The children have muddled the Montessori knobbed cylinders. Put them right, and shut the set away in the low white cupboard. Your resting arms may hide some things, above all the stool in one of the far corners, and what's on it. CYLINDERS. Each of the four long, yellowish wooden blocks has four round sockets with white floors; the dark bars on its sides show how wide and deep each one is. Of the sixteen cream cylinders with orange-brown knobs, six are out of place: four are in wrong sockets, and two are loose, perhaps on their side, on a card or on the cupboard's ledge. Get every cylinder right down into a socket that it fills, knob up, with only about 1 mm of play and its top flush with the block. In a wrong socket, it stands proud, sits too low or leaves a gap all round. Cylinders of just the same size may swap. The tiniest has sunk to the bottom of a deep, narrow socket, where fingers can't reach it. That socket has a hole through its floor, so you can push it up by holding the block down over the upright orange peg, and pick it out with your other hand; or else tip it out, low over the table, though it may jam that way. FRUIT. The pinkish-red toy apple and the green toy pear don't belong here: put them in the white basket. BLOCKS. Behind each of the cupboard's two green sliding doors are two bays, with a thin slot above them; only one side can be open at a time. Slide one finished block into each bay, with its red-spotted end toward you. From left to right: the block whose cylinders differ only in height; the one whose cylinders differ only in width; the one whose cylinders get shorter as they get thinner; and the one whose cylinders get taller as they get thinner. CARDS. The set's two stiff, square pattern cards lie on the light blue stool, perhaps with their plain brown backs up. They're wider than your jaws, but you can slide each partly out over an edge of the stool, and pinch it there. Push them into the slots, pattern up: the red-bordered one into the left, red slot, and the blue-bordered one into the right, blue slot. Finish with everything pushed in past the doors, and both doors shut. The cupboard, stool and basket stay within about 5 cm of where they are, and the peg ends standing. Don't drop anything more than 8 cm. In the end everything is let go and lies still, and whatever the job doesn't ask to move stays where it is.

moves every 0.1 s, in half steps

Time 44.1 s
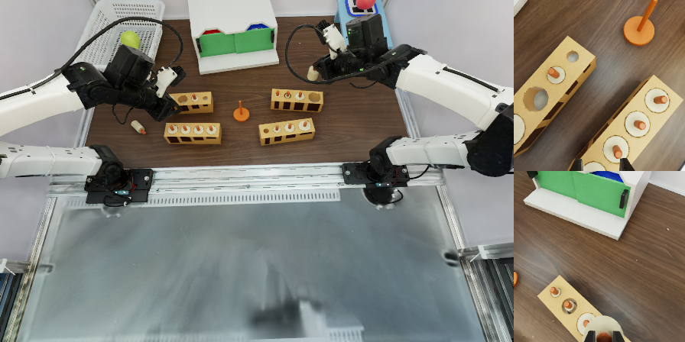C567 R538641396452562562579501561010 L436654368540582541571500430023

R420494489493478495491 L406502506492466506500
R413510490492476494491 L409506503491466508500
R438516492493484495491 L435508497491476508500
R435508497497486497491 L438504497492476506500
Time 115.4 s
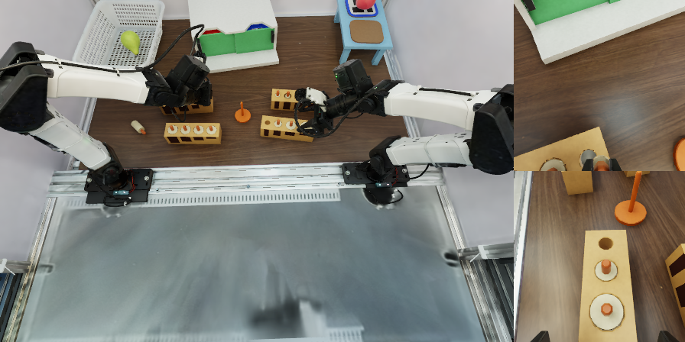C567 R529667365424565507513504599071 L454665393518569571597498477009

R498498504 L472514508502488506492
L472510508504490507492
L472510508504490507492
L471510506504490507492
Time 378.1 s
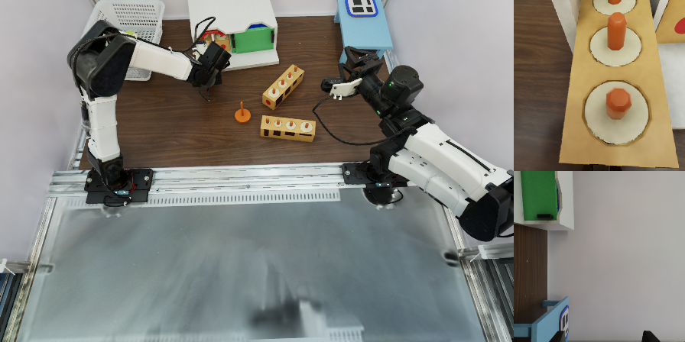C567 R556629392455501590501400501050 L448680427481565573598505521009

L507484601504506492500
L510484602504506492500
L508484600504508492500
L508484600502508490500
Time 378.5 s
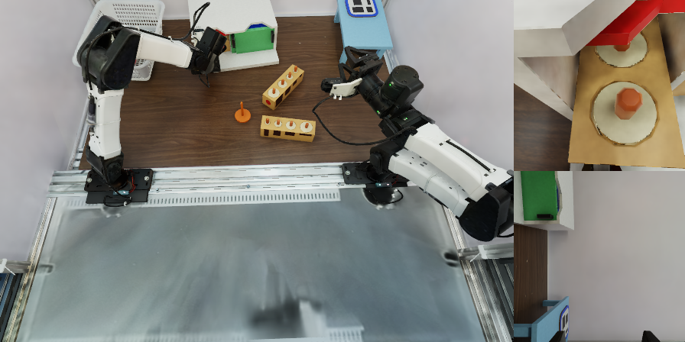C567 R556629392455501590501400501050 L446680441480565573597505522009

L507482596502508490500
L508484590501508492500
L512488561501508492500
L515490534499508493500
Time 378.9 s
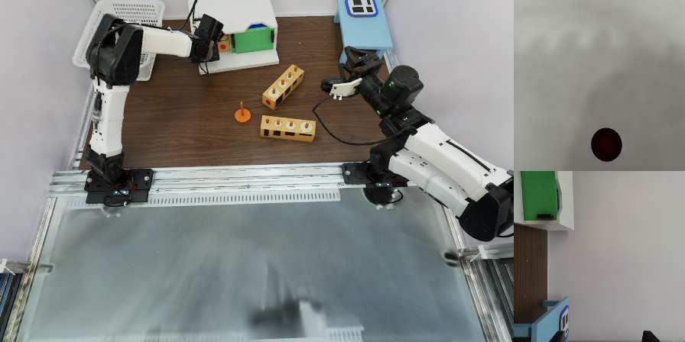C567 R556629392455501590501400501050 L445680451481566573598505521008

L512490521502506493500
L512488521504506492500
L518476493504504492500
L523466465504504492500
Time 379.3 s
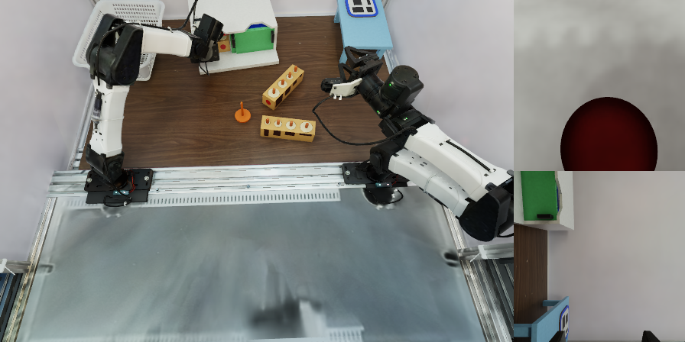C567 R556629392455501590501400501050 L445680451481566573598506520008

L522466464504502492500
L526442434504502492500
L533416415507502489500
L531406406506502492500
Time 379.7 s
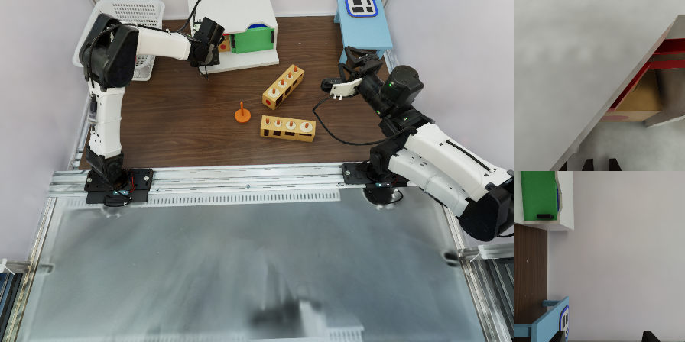C567 R556629392455501590501400501050 L447677443483567572598505518008

L526402410506500492500
L515428443506496495500
L500462463503494497500
L494486477
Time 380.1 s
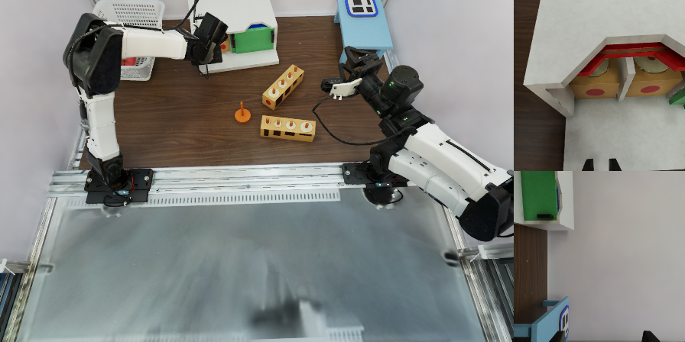C567 R556629392455501590501400501050 L451667436486565575599502517008

L492492481
L494490484
L496488485
L498486488
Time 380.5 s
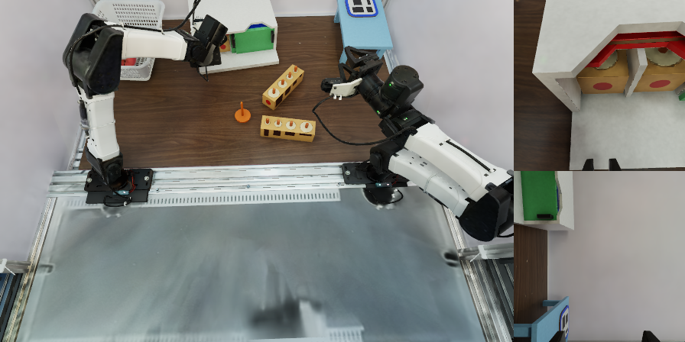C567 R556629392455501590501400501050 L450668435484566573598503519008

L500482494
L503482497
L504490499
hold
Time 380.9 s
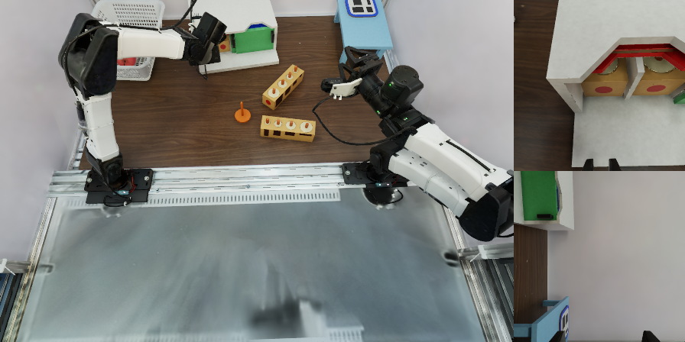C567 R556629392455501590501400501050 L450665434484565575598501519008

L502504499
L500506500
L500506500
L502504499
L502504499
L502504499
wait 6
L528500505504502502508
L555496509510502502508
L582492514514502504517
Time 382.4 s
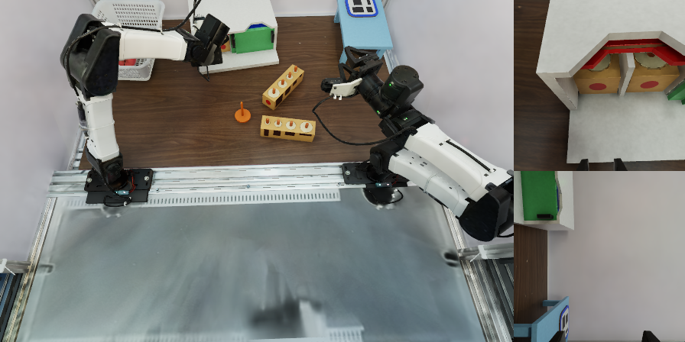C567 R556629392455501590501400501050 L453665433485564576598502518017

L599488521518500503512
L585488523518496503508
L572490523518492503500
L560492525518490503500
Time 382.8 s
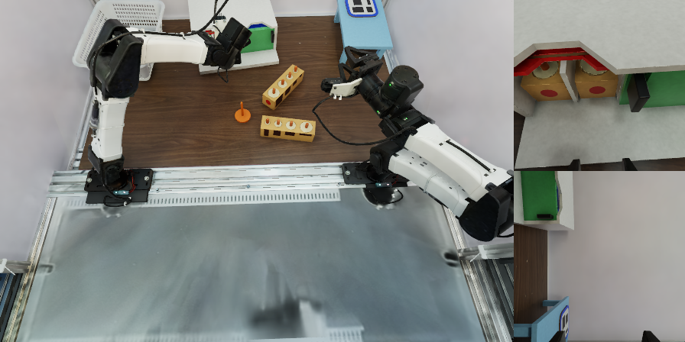C567 R556629392455501590501400501050 L467664435486558581599502515026

L556494526515490503500
L540504532513492503500
L522510536508494504500
L507514539505494503500
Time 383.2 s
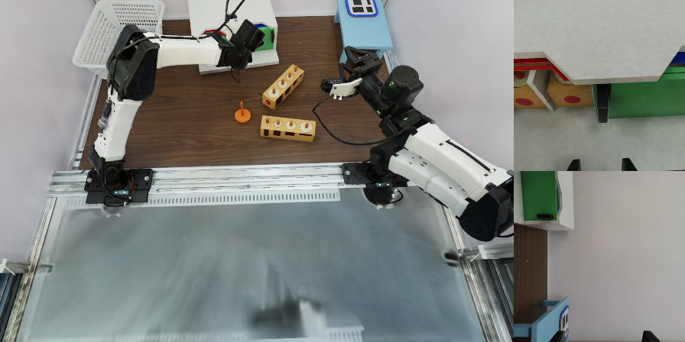C567 R556629392455501590501400501050 L476664438485552584598501517026

L503510531
L496506532
L491504533
L490506537
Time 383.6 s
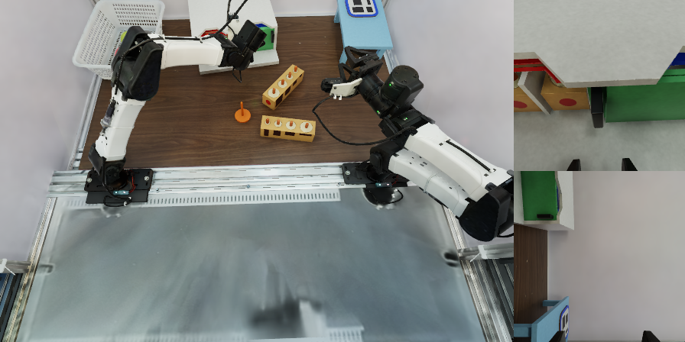C567 R556629392455501590501400501050 L476665440484552584598501518026

L491510539
L492512538
L497510537
L500506531
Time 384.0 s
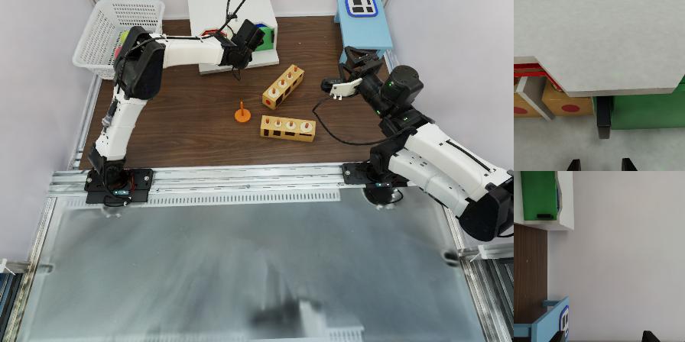C567 R556629392455501590501400501050 L475667443482552584598503519026

L502502527
L501500523
L501500520
L501500520
L501500520
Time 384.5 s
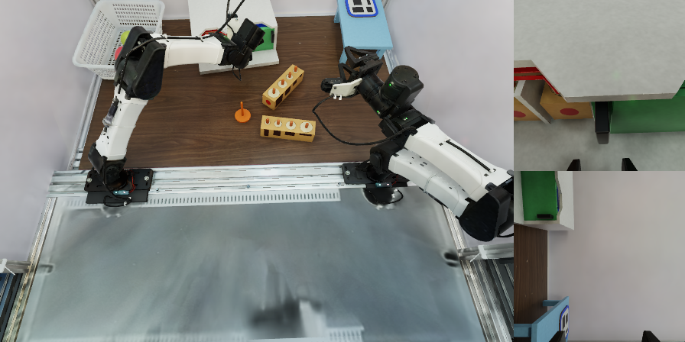C567 R556629392455501590501400501050 L475667444482551584598503519026

L501502517
L500502513
L501504504
hold
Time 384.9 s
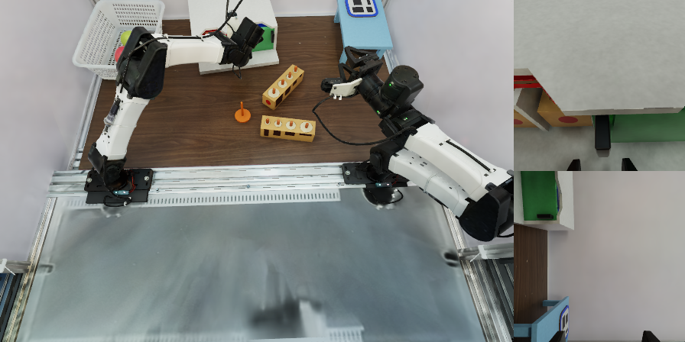C567 R556629392455501590501400501050 L475667446482551584598502520026

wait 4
L501504507
L500508518
L498512528
L494518534499502498500
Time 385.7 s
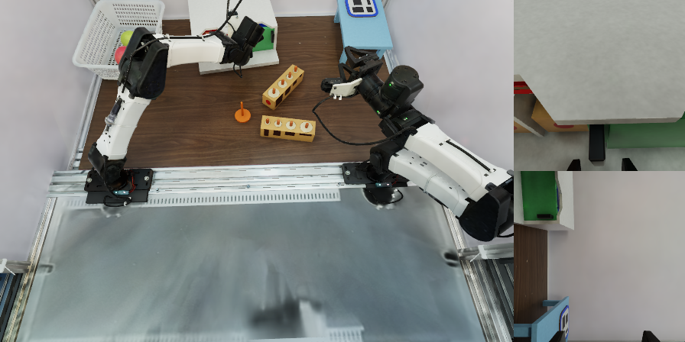C567 R556629392455501590501400501050 L475667447482550585598502520026

L492516525
L496510514
L502502506499504498481
L507498502499504498481
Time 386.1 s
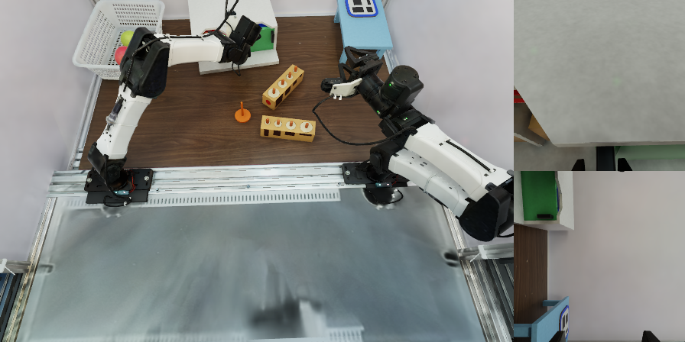C567 R556629392455501590501400501050 L473669450482551584598502520021

L506498500499502498487
hold
hold
hold
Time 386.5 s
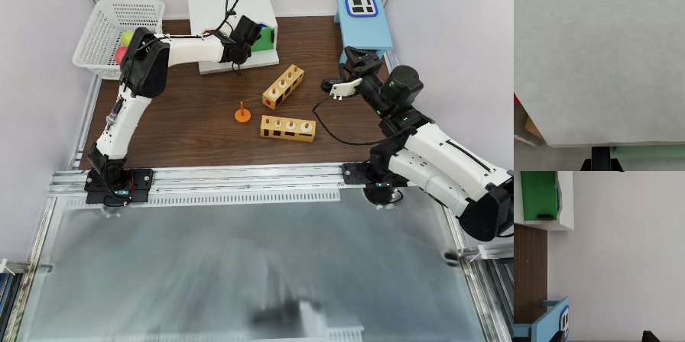C567 R556629392455501590501400501050 L474669451483551584598501519010

L472498495
L441500489
L415500483
L390502478
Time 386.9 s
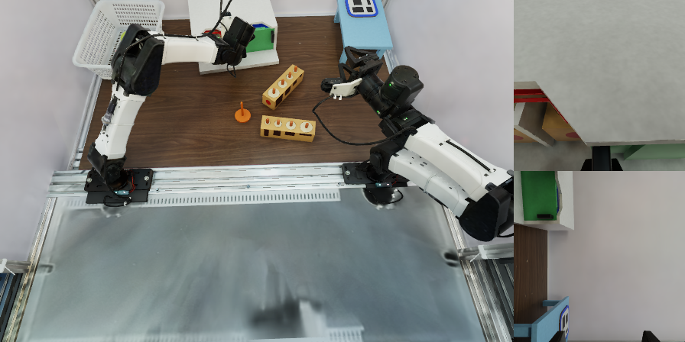C567 R556629392455501590501400501050 L468669450484550585598500518010

L415500483
L415500483
L409500482
L418500483
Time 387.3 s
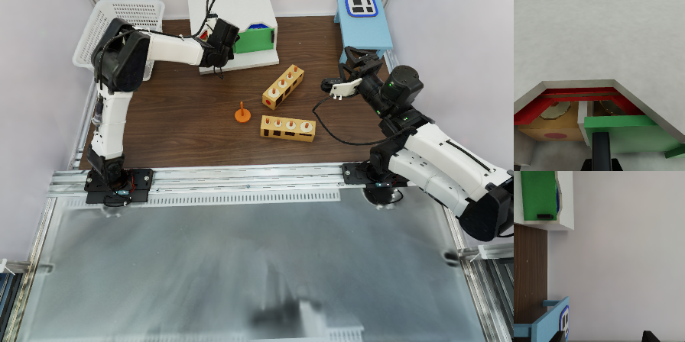C567 R556629392455501590501400501050 L458669448484551585598500518010

L419500482
L428500482
L424500481
L433500483
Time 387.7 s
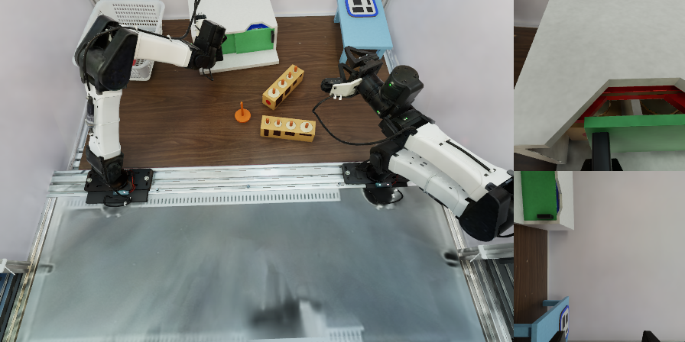C567 R556629392455501590501400501050 L450669446484551585598500518010

L443500482
L449500483
L452500483
L455500483
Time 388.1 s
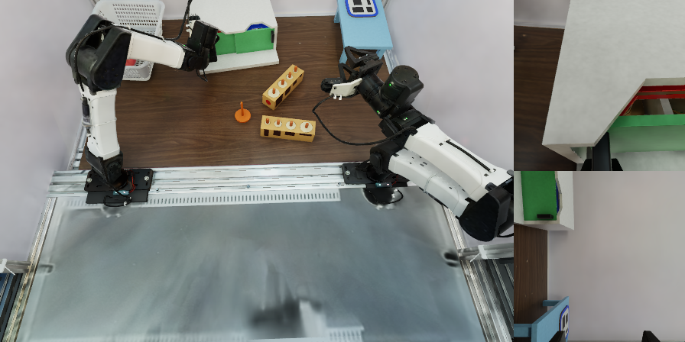C567 R556629392455501590501400501050 L445669445484551585598500518010

L457500483
L459500482
L459500482
L456500482
